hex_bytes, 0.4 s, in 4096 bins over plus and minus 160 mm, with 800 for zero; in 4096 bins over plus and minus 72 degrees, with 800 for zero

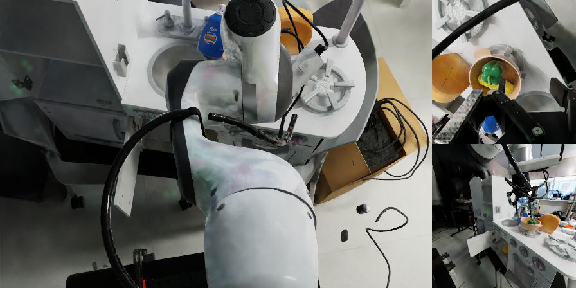R 75 838 434, 9 97 22, -68 22 -70, 64. Camera 1268, 0 94 33, 100 0 0

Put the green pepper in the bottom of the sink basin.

8246B28177E480179648C
